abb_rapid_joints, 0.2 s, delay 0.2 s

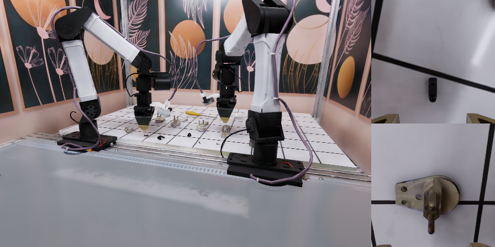R joints 33 94 64 -59 0 -60, 241 -157 73, 0 -1 -100, 100 4 0, 39. L joints -51 81 43 -52 0 18, 131 144 43, 0 1 -100, -94 -33 0, 31. Camera -599 -283 295, 91 32 -28, 33 -94 0
T_ROB_R: MoveAbsJ [33.2,94.4,63.6,-58.8,0.2,-59.9], vmax, fine, tool0;
T_ROB_R: g_MoveTo 38.9;
T_ROB_L: MoveAbsJ [-51.4,81.2,42.9,-51.8,-0.4,18.4], vmax, fine, tool0;
T_ROB_L: g_MoveTo 31.1;

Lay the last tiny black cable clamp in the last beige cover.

T_ROB_R: MoveAbsJ [33.1,94.3,63.5,-58.6,0.0,-59.1], vmax, fine, tool0;
T_ROB_R: g_MoveTo 39.8;
T_ROB_L: MoveAbsJ [-50.8,83.5,39.9,-44.9,-0.1,18.9], vmax, fine, tool0;
T_ROB_L: g_MoveTo 30.0;
